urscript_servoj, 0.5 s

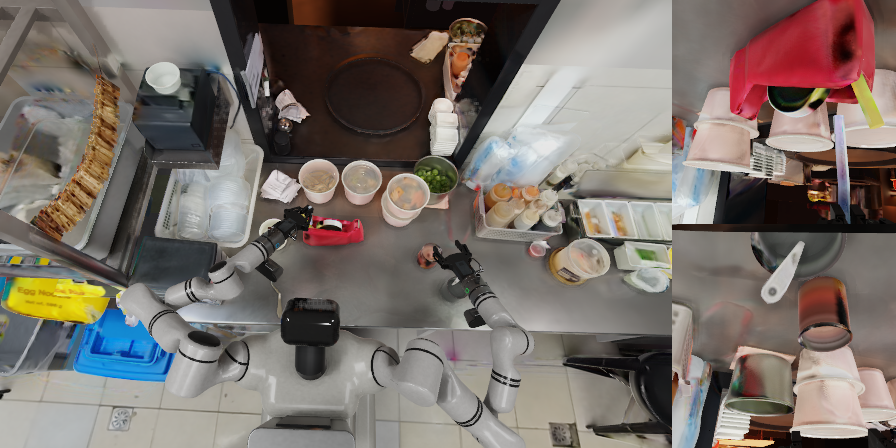R joints -31 83 -56 -121 -85 -59 -35, 334 -372 200, 84 23 -50, -30 95 -7, 62. L joints -28 -82 119 130 163 48 -50, 431 39 219, 76 -55 -35, 57 82 -7, 8. Camera -35 -42 1185, 40 0 -92, 3 -100 2
servoj([-0.5334, 1.4525, -0.9802, -2.1103, -1.4891, -1.0283, -0.6090]) # right
rq_move(2) # right
servoj([-0.4905, -1.4316, 2.0853, 2.2649, 2.8440, 0.8408, -0.8752]) # left
rq_move(221) # left

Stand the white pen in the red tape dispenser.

rq_move(0) # right
servoj([-0.3416, -1.4976, 2.1076, 2.2066, 2.9077, 0.6365, -0.6938]) # left
rq_move(255) # left
